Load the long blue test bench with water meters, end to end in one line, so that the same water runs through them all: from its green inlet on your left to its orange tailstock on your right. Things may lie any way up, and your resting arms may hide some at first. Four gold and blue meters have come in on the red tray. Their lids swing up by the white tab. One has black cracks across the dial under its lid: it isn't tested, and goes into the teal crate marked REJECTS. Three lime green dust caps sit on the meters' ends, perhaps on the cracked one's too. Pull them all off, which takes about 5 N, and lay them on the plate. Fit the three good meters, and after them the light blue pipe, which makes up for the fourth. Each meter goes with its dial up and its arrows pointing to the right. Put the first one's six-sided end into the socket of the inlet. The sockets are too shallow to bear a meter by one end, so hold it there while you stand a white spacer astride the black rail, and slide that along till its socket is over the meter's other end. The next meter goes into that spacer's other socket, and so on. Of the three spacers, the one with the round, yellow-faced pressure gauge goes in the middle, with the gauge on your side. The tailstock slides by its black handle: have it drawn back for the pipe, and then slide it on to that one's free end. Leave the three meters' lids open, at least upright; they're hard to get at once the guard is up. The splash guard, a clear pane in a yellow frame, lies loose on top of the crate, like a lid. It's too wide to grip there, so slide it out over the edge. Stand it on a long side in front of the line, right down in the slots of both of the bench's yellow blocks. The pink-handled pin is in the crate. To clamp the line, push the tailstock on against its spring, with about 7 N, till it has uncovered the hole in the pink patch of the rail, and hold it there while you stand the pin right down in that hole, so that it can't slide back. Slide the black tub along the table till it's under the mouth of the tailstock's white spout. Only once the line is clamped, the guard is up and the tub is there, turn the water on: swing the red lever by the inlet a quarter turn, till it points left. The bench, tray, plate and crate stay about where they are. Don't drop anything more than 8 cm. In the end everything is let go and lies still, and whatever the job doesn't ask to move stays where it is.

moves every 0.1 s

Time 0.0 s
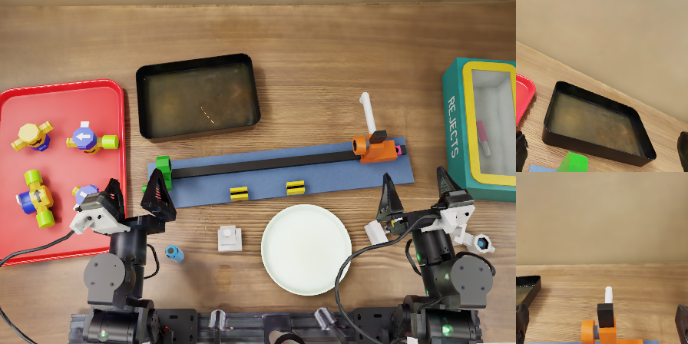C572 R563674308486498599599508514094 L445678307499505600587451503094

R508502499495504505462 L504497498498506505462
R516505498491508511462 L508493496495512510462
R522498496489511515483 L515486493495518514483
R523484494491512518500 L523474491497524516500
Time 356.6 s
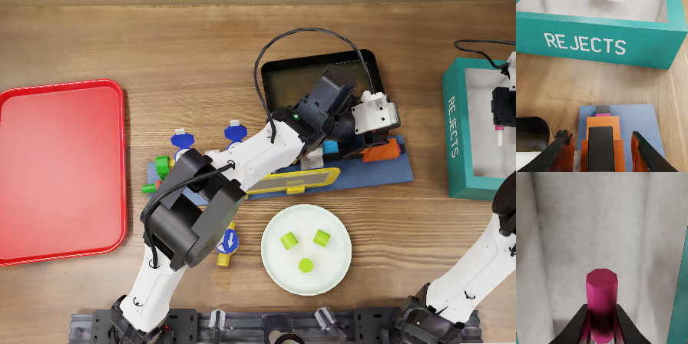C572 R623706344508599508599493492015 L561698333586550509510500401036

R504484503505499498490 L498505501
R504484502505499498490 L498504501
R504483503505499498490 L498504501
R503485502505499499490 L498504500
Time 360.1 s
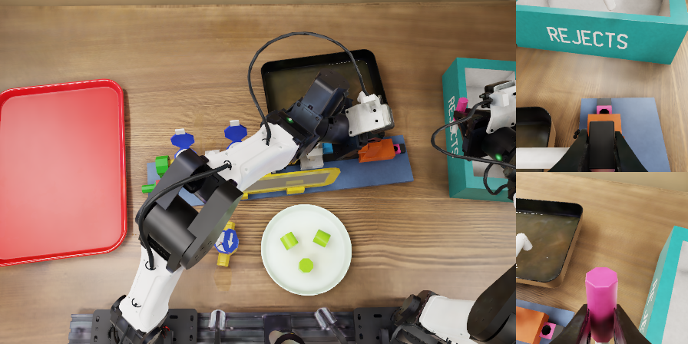C572 R592688341471552580594502533015 L558699333586550510512500401014

R453495491518484513490
R454497490517484513490
R457507489513486514490
R460517489510487515490
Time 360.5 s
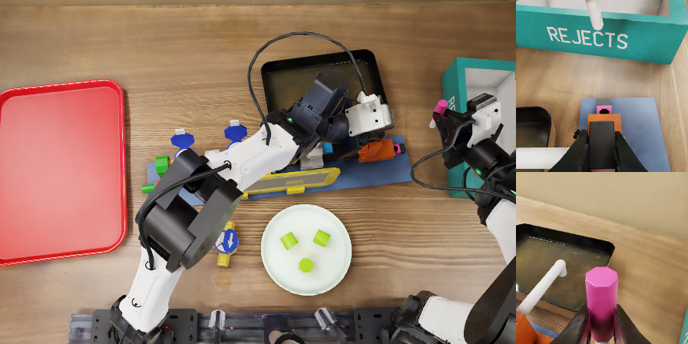C572 R581686341457528586589495546015 L558699333586550510512500401014

R468529491503491514490
R477539493495495513490
R484533495493497510490
R489527497494498507490
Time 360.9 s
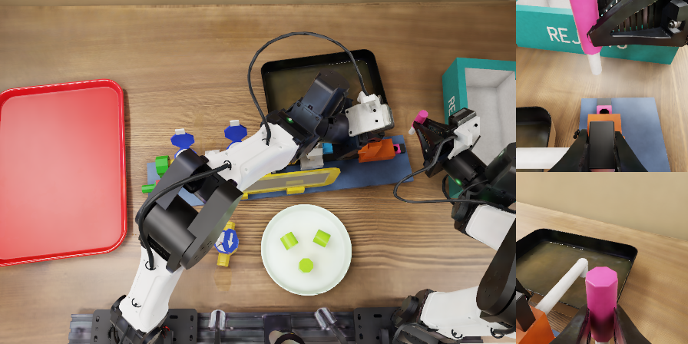C572 R575694339451521584586500550015 L558699333586550510512500401014

R491523498495499505490
R492521498496499504490
R493519498496499503490
R494519498495499503490
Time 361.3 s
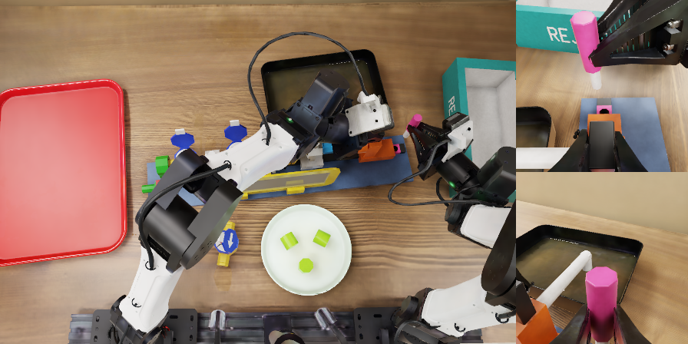C572 R574698339450521584586502551015 L558699333586550510512500401014

R494517498496500502490
R497516497498500501490
R500516496500500500490
R500515497
